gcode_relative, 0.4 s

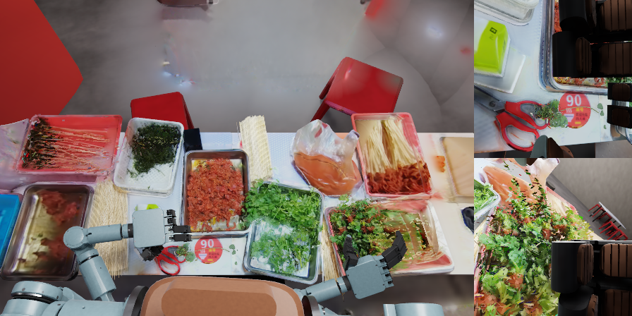R 273 -417 229, 78 -1 -63, -2 100 -3, 123, tips -77 -50 122, -115 -189 105, -91 -202 101, -14 -82 62, 6 -92 53. L 257 198 178, 7 5 -100, 54 -84 0, 67, tips -75 70 111, -86 148 115, -63 160 113, -12 82 61, 8 92 53. Camera 16 -19 1273, 45 1 -89, 5 -100 1

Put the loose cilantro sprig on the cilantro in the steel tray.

T1 G91 G1 X0.0 Y0.0 Z0.0 A0.0 B0.0 C0.0 S125.7
T2 G91 G1 X10.7 Y-9.5 Z-14.1 A0.3 B-4.8 C-6.9 S69.7
